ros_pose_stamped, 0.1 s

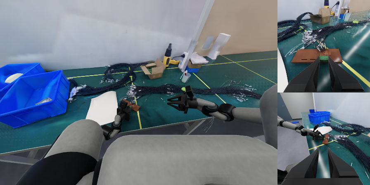R 381 -119 186, 26 94 -22, 96 -26 0, 25. L 444 124 32, 83 -46 -30, -48 -88 0, 24. Base. Camera 63 58 592, 69 0 -72, 0 -100 0
right_pose: {position: {x: 0.3811, y: -0.1195, z: 0.1858}, orientation: {x: -0.619, y: -0.475, z: -0.498, w: 0.378}}
right_gripper: {position: 0.0250}
left_pose: {position: {x: 0.4441, y: 0.1243, z: 0.0324}, orientation: {x: 0.782, y: -0.200, z: 0.571, w: 0.148}}
left_gripper: {position: 0.0243}
base: {forward: 0.0000, left: 0.0000, turn_left: 0.000}

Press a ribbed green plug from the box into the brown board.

right_pose: {position: {x: 0.3811, y: -0.1195, z: 0.1856}, orientation: {x: -0.620, y: -0.475, z: -0.498, w: 0.378}}
right_gripper: {position: 0.0257}
left_pose: {position: {x: 0.4429, y: 0.1246, z: 0.0298}, orientation: {x: 0.784, y: -0.200, z: 0.569, w: 0.148}}
left_gripper: {position: 0.0385}
